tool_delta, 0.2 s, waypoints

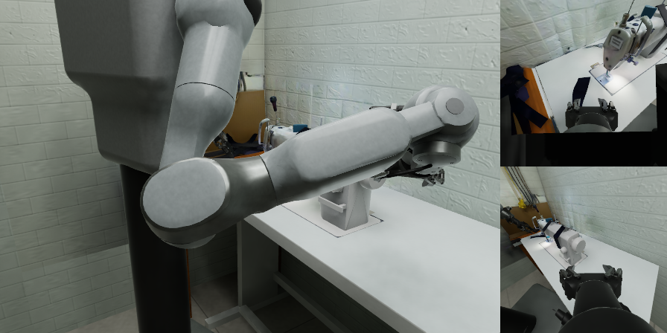R 319 276 733, 19 59 78, 97 1 -25, 89. L -69 401 1380, 61 79 -1, -2 0 -100, 62. Camera 483, 0 31 95, 100 0 0

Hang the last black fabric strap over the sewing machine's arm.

L489480512499504502501
